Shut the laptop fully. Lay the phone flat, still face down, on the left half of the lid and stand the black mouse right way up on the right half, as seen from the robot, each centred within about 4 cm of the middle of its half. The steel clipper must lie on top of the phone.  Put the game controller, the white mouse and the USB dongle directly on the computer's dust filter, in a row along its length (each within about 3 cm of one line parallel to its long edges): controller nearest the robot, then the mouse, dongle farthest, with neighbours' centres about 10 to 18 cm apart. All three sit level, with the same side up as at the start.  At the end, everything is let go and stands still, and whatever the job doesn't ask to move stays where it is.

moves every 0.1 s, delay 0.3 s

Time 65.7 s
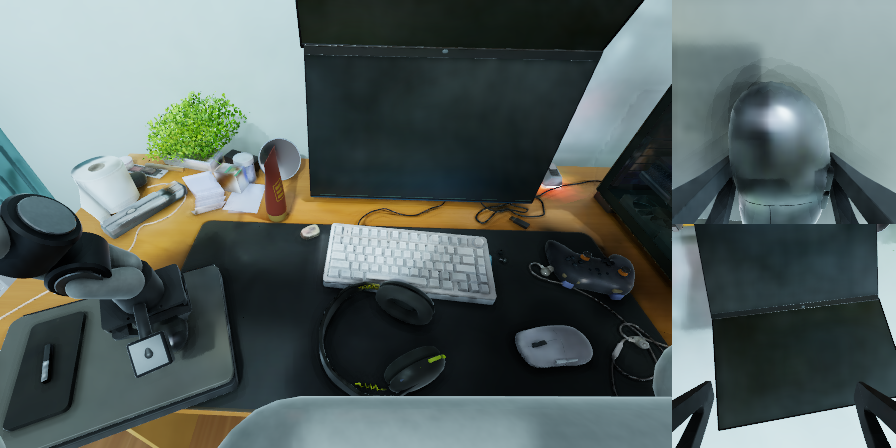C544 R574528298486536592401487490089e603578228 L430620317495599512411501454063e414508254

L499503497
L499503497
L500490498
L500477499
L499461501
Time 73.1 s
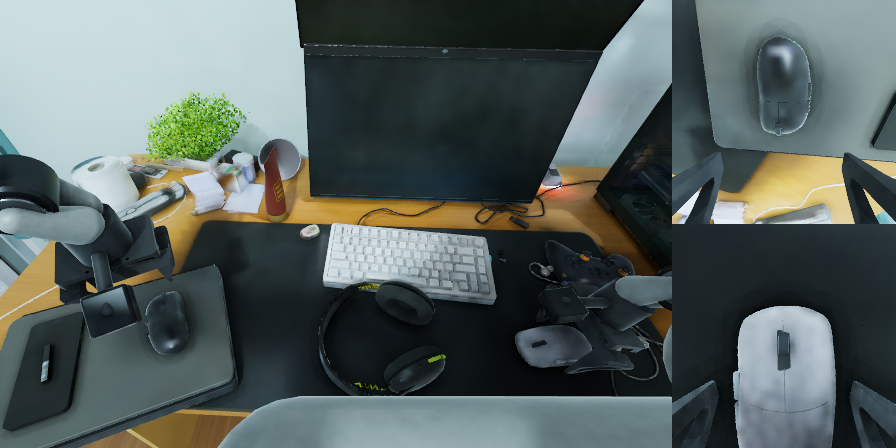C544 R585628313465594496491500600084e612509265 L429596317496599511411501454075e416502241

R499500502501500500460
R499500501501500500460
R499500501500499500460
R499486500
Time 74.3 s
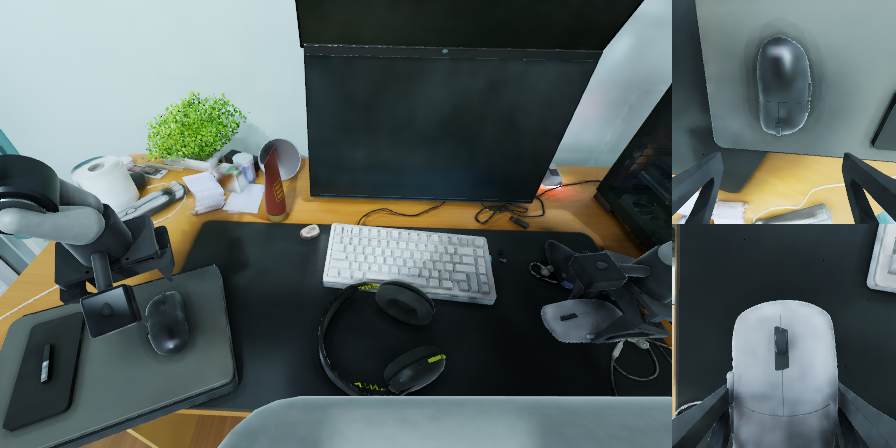C544 R590609314466594499497500600060e603493261 L429596317496599511411501454075e416502241

R528448502499509497490
R528447502499508498490
R528447501499508498490
R528448501499509498490
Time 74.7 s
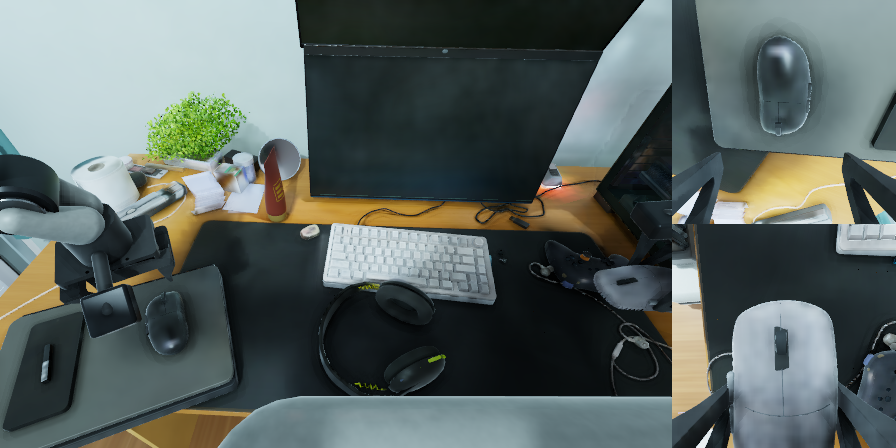C544 R601589315470595501509502600060e594482254 L429596317496599511411501454075e416502241

R526448501499509498490e492493480
R527448501499509497490e496495481
R526447503500509498490
R525448504500508499490
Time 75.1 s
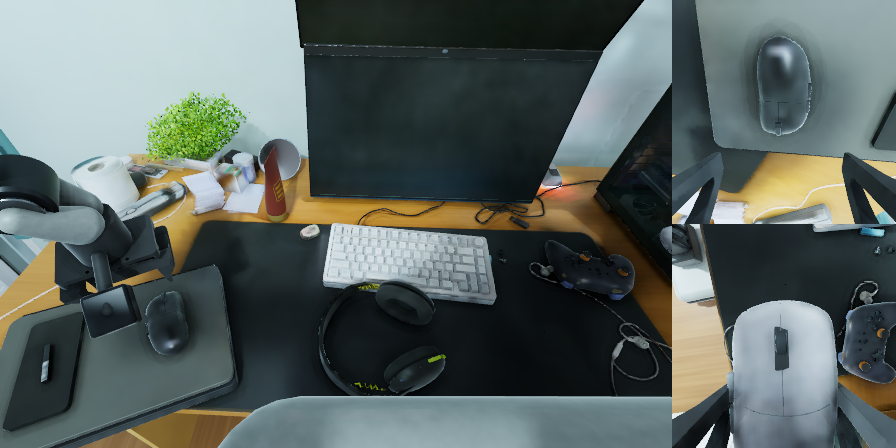C544 R612569316473596502521504598060e588477248 L429596317496599511411501454075e416502241

R526448503500508498490
R526448502499508498490
R526448501499509498490
R515468500499506499490e502501499
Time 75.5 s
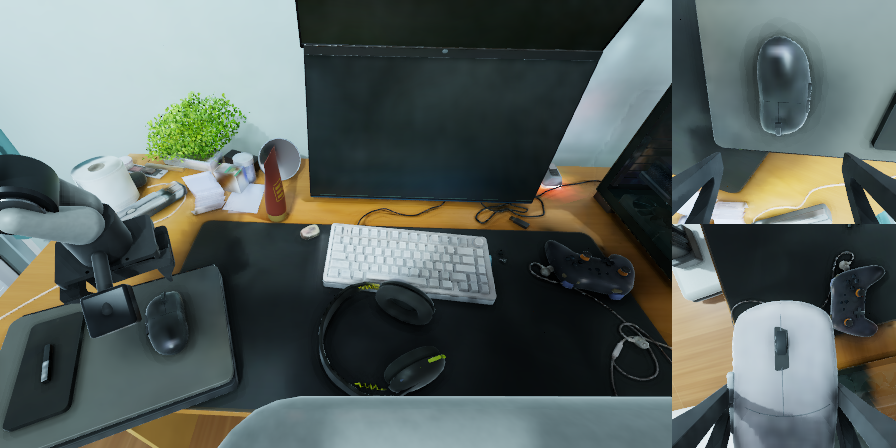C544 R623549317476597504532504595060e586475243 L429596317496599511411501454075e416502241

R504490499e503502498
R498502499
R498502499
R498501499
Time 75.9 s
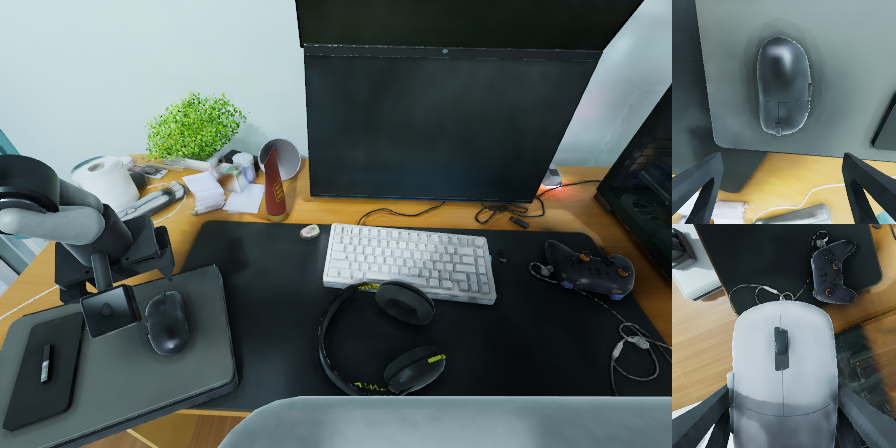C544 R631532318480598506542503591060e586474243 L429596317496599511411501454075e416502241

R498501498
hold
hold
hold
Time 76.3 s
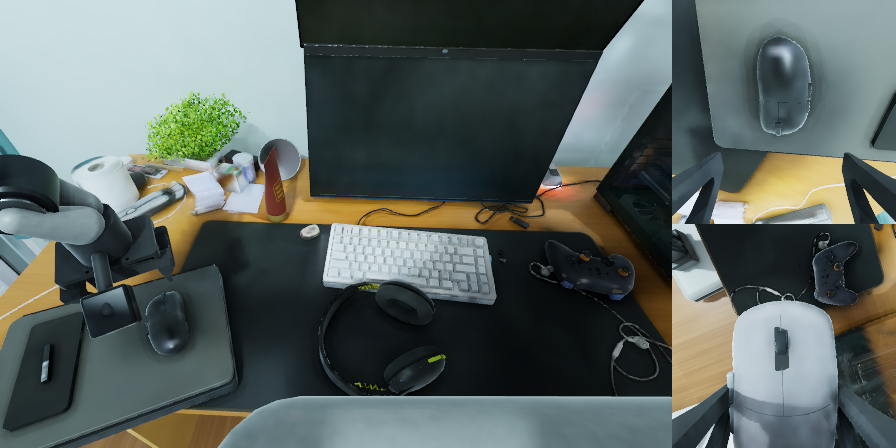C544 R631533317479598505542504591060e587475243 L429596317496599511411501454075e416502241

hold
B500496505
B499491510
B499487515
B499485517
B499484519
B499484519
